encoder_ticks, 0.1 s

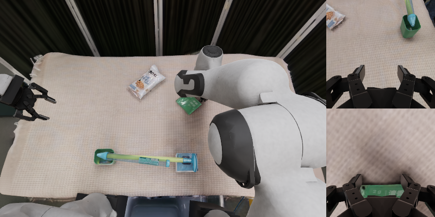R joints 15 34 -3 -116 5 149 6, 581 -126 11, -2 1 -100, -68 -73 0, 72. L joints -2 1 45 -133 -24 107 104, 349 459 193, -2 -54 -84, -100 4 0, 60. Camera 146 -15 848, 37 5 -93, 13 -99 0
2214,2434,2014,731,2106,3738,2114,72,2030,2059,2555,535,1774,3266,3228,60

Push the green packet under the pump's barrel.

2238,2414,2002,693,2094,3768,2144,72,2030,2059,2555,535,1774,3266,3228,60
